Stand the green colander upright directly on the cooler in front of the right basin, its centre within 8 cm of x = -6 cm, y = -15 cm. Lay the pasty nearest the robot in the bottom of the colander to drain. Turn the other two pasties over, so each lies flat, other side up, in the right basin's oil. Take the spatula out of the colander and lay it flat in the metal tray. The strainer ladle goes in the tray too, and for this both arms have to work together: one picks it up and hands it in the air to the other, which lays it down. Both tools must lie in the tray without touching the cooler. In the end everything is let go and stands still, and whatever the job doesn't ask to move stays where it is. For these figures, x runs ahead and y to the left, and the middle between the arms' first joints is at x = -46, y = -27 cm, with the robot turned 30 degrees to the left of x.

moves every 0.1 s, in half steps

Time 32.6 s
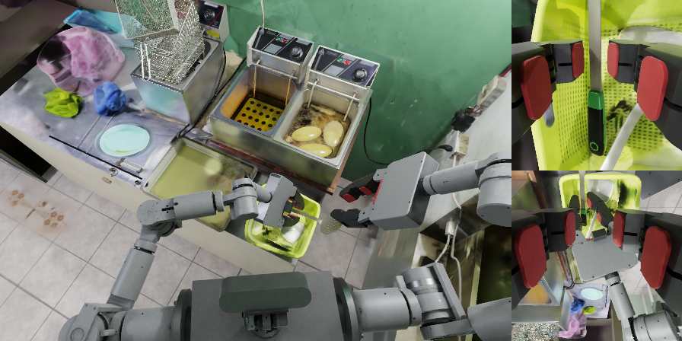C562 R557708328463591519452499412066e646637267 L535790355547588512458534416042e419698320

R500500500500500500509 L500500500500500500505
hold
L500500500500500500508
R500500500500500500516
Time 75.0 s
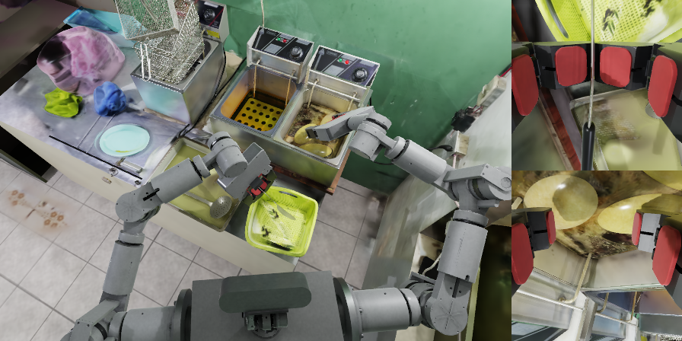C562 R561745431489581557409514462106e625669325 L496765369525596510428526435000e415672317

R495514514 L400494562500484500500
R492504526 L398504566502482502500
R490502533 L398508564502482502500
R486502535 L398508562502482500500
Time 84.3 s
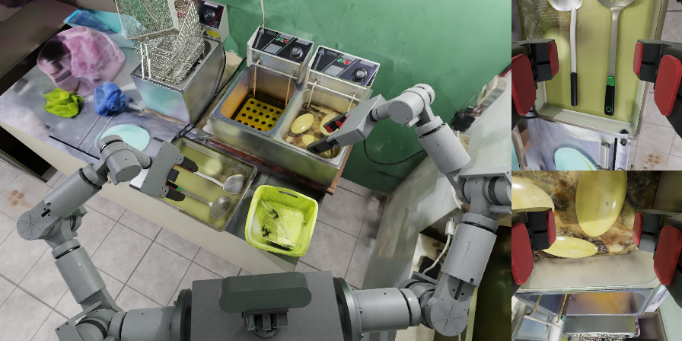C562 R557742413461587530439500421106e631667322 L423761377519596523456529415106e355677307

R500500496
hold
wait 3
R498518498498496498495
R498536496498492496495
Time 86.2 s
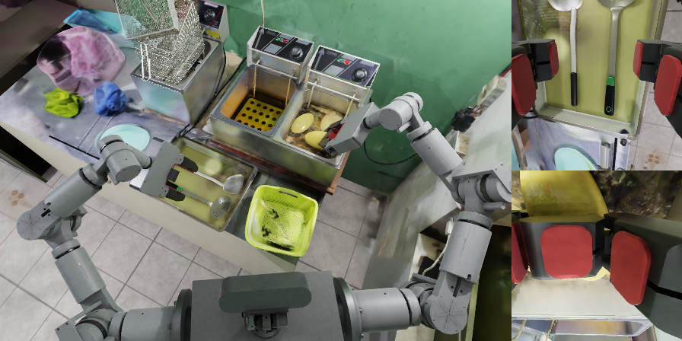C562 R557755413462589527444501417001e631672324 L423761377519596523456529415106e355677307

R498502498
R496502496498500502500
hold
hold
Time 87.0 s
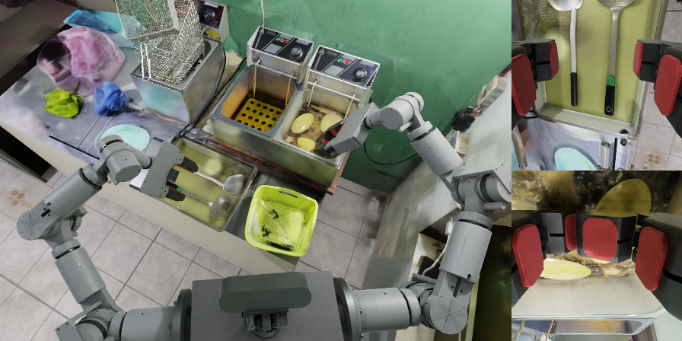C562 R556755413461588526444500417001e631672324 L423761377519596523456529415106e355677307

hold
hold
hold
hold
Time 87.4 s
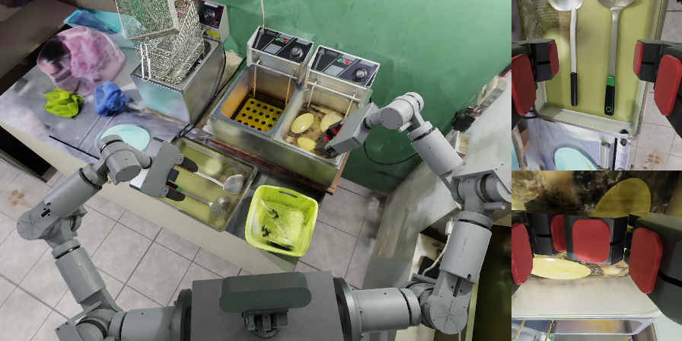C562 R557755413461588526443500418000e631672324 L423761377519596523456529415106e355677307

hold
hold
hold
hold
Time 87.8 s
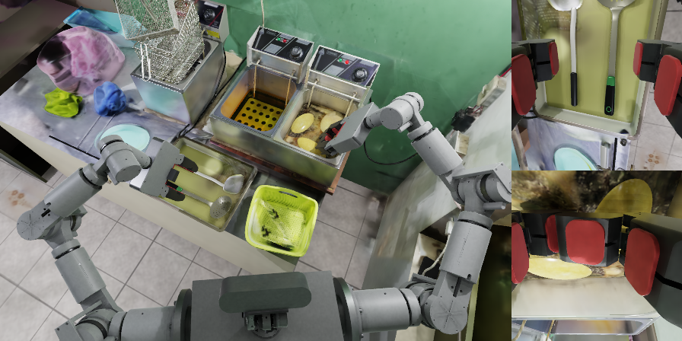C562 R557755413461588526443500418001e631672324 L423761377519596523456529415106e355677307

hold
hold
hold
hold
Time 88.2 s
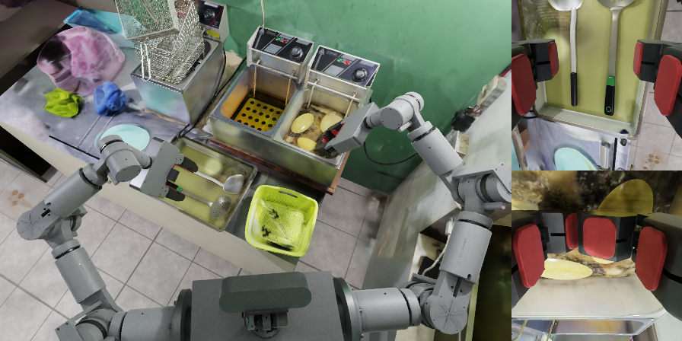C562 R557755413461588526443500418001e631672324 L423761377519596523456529415106e355677307

hold
hold
hold
hold
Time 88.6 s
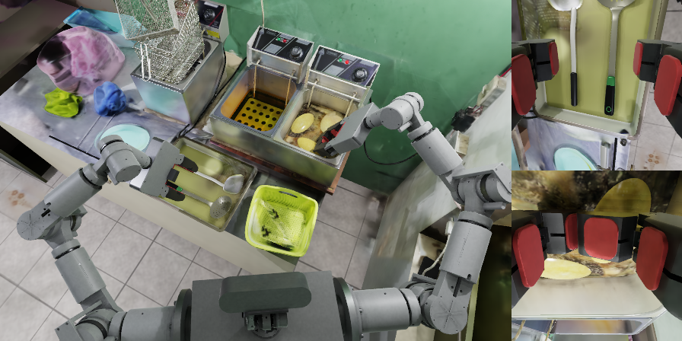C562 R556755413461588526444500417001e631672324 L423761377519596523456529415106e355677307

hold
hold
hold
hold
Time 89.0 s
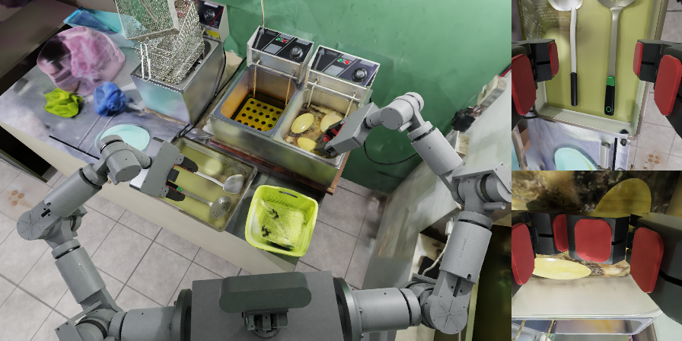C562 R557755413461588526443500418000e631672324 L423761377519596523456529415106e355677307

hold
hold
hold
hold
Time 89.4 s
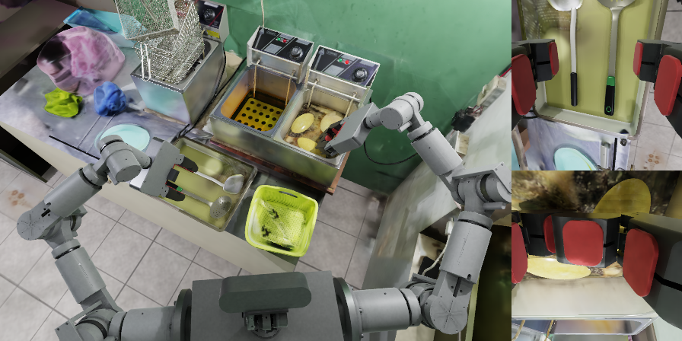C562 R557755413461588526444500417001e631672324 L423761377519596523456529415106e355677307

hold
hold
hold
hold
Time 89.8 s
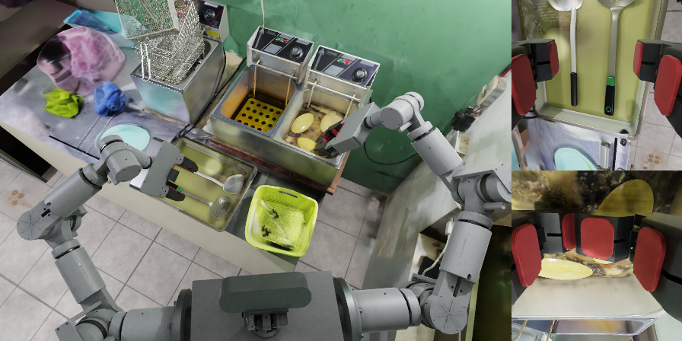C562 R557755413461588526443500418001e631672324 L423761377519596523456529415106e355677307

hold
hold
hold
hold
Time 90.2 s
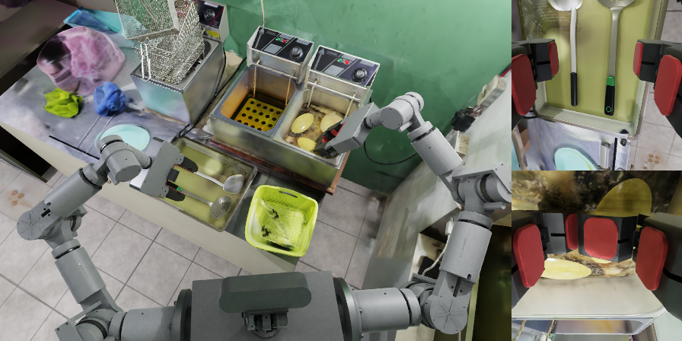C562 R556755413461588526443500418001e631672324 L423761377519596523456529415106e355677307

hold
hold
hold
hold
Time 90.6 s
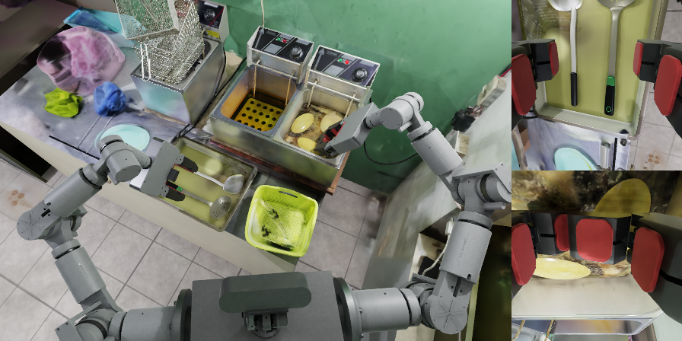C562 R556755413461588526444500417000e631672324 L423761377519596523456529415106e355677307

hold
hold
hold
hold
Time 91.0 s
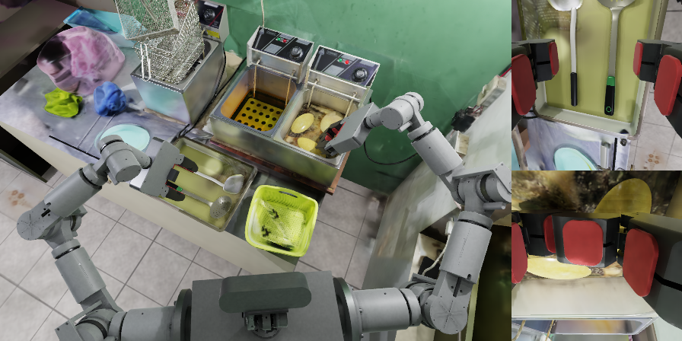C562 R557755413461588526443500418001e631672324 L423761377519596523456529415106e355677307

hold
hold
hold
hold
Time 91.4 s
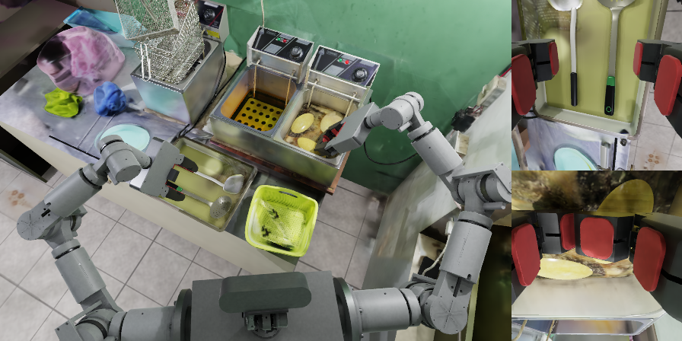C562 R557755413461588526443500418001e631672324 L423761377519596523456529415106e355677307

hold
hold
hold
hold
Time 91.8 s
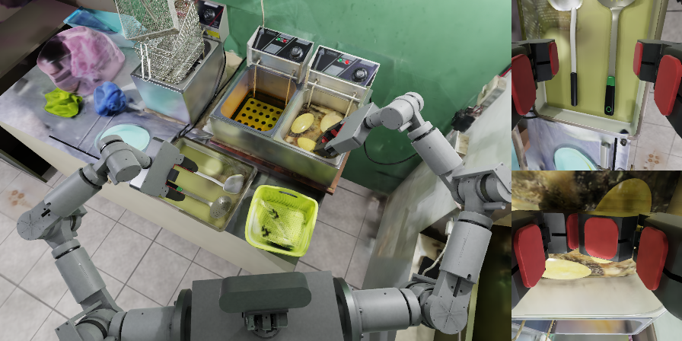C562 R556755413461588526444500417001e631672324 L423761377519596523456529415106e355677307

hold
hold
hold
hold
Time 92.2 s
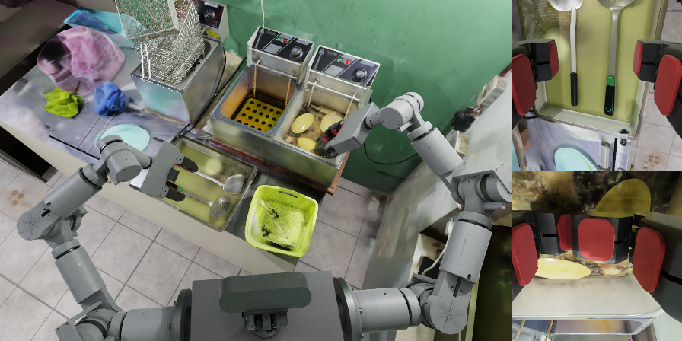C562 R556755413461588526444500417000e631672324 L423761377519596523456529415106e355677307

hold
hold
hold
hold
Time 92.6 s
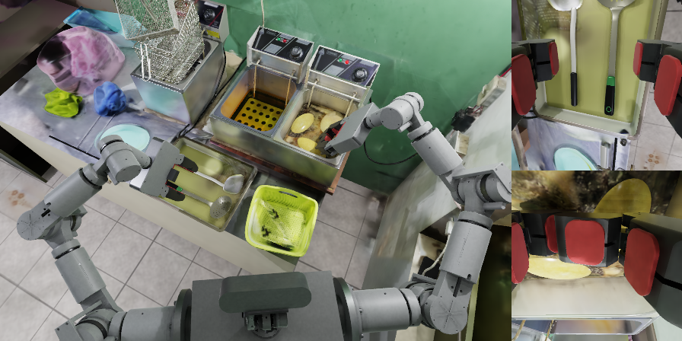C562 R557755413461588526443500417001e631672324 L423761377519596523456529415106e355677307

hold
hold
hold
hold
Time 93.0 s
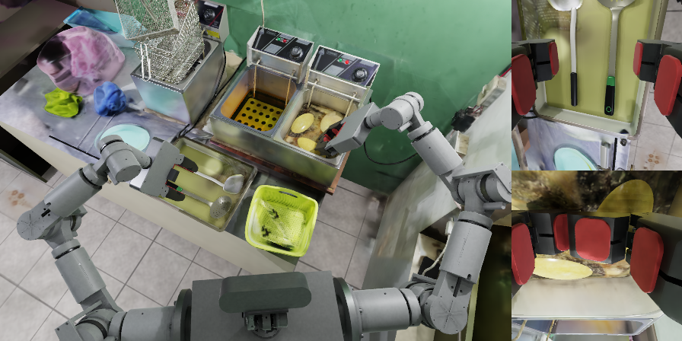C562 R557755413461588526444500417001e631672324 L423761377519596523456529415106e355677307

hold
hold
hold
hold
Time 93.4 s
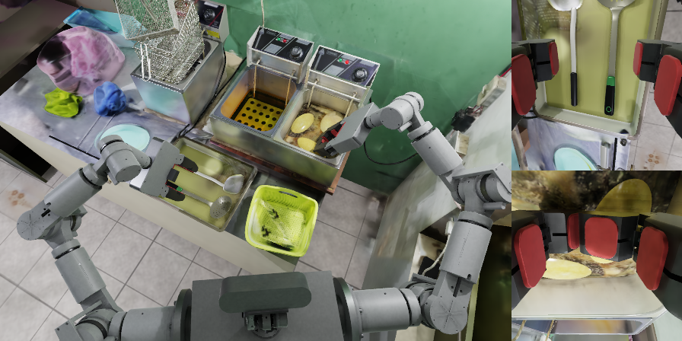C562 R556755413461588526444500417001e631672324 L423761377519596523456529415106e355677307

hold
hold
hold
hold
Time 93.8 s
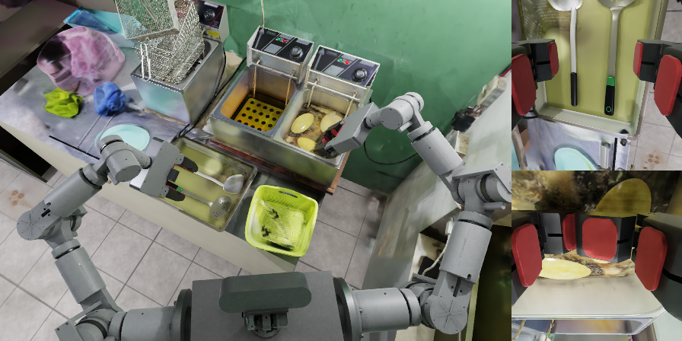C562 R556755413461588526444500417001e631672324 L423761377519596523456529415106e355677307

hold
hold
hold
hold
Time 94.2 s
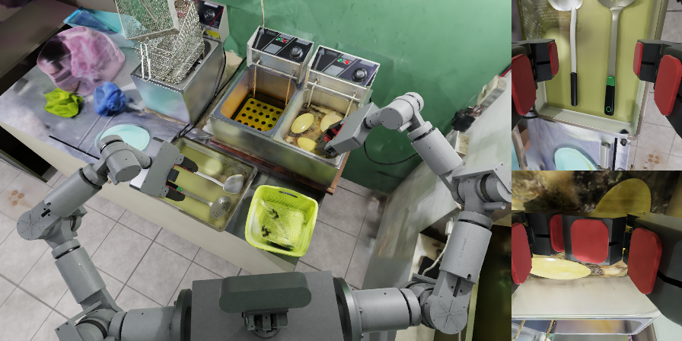C562 R557755413461588526444500417000e631672324 L423761377519596523456529415106e355677307

hold
hold
hold
hold
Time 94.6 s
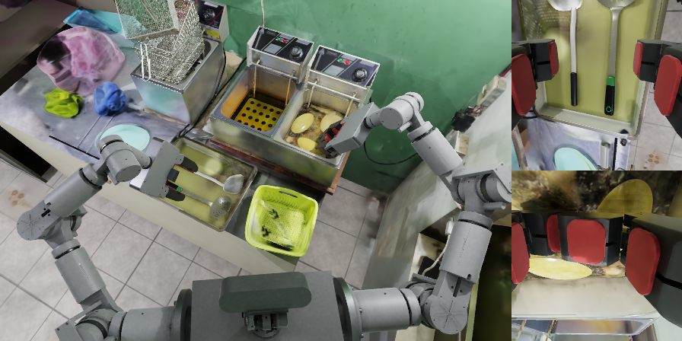C562 R557755413461588526444500417001e631672324 L423761377519596523456529415106e355677307

hold
hold
hold
hold
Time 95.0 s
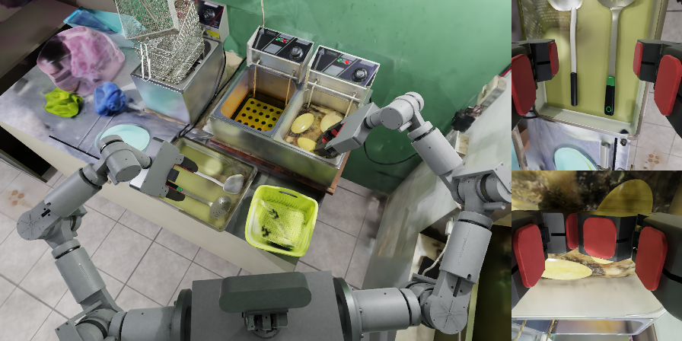C562 R557755413461588526444500417001e631672324 L423761377519596523456529415106e355677307

hold
hold
hold
hold
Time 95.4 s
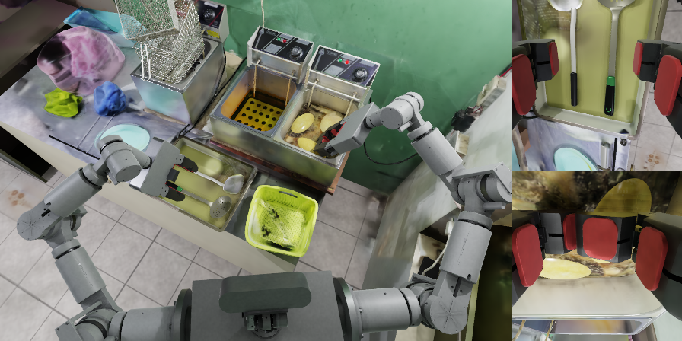C562 R556755413461588526444500417001e631672324 L423761377519596523456529415106e355677307

hold
hold
hold
hold
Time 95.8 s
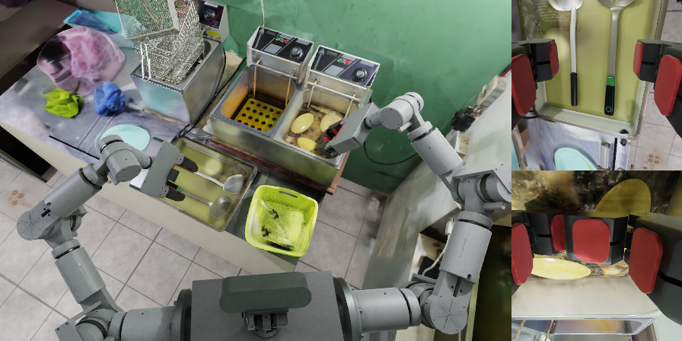C562 R557755413462588526444500417000e631672324 L423761377519596523456529415106e355677307

hold
hold
hold
hold
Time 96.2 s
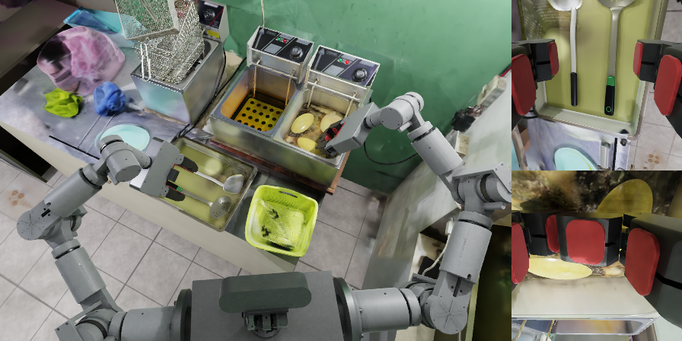C562 R557755413461588526444500417001e631672324 L423761377519596523456529415106e355677307

hold
hold
hold
hold
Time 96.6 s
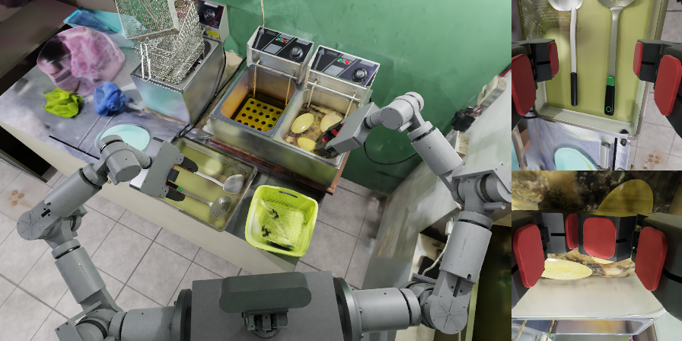C562 R557755413461588526444500417001e631672324 L423761377519596523456529415106e355677307

hold
hold
hold
hold
